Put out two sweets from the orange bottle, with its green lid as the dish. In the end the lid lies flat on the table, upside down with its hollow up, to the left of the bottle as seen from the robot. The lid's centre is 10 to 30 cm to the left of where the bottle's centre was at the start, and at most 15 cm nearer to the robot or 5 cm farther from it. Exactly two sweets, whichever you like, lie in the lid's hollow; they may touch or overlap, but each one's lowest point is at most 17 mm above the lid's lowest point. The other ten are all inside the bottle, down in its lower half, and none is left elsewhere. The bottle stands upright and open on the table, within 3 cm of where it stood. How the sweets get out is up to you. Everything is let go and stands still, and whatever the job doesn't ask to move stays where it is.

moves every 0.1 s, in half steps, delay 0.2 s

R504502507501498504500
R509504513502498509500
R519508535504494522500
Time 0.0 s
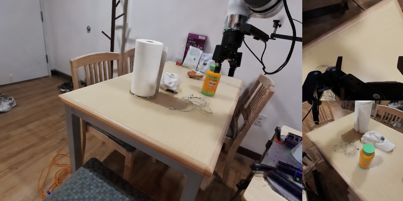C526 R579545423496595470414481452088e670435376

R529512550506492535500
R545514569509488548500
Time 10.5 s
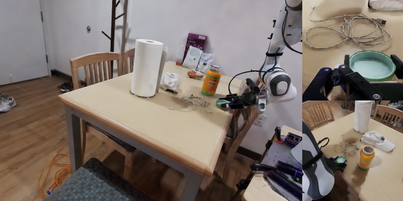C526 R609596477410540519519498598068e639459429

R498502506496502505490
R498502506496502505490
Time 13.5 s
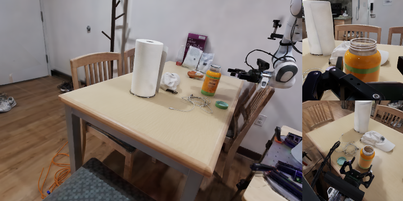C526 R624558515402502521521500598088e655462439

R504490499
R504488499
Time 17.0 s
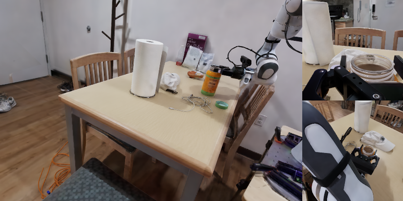C526 R601557520402500521521501598078e647462436

R500500500502500501460
R500500500502500501460
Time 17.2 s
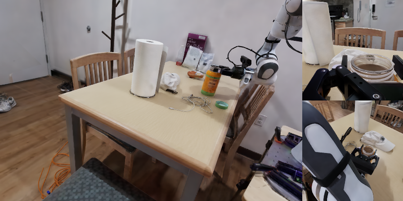C526 R601557520402500521521501598065e647462436

R501482496502500501460
R502466492502500501460
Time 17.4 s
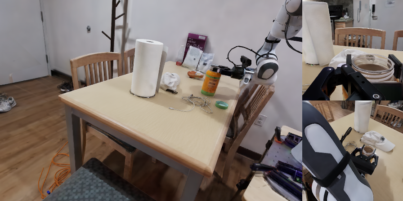C526 R601557520402500521521501598063e647462436

R504438472488500499460
R508414452476500497490
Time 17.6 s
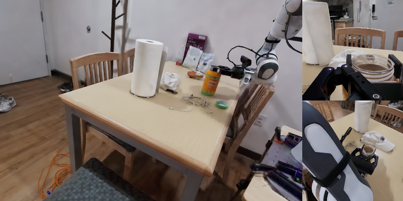C526 R601557520402500521521501598063e647462436

R509426426454500495490
R511442405438500492490
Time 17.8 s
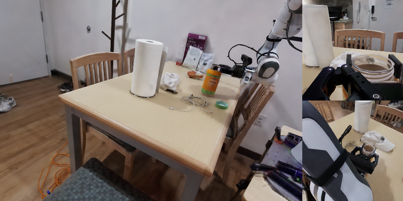C526 R601553519402500521521504598063e649458432

R514470387427502493490
R515492377425504493490
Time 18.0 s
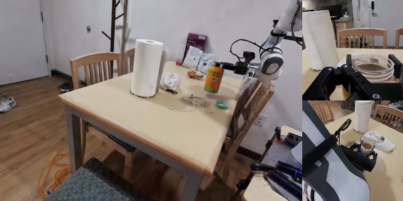C526 R602548514402505521522516596063e651452426

R516508373424508495490
R516518373426510495490
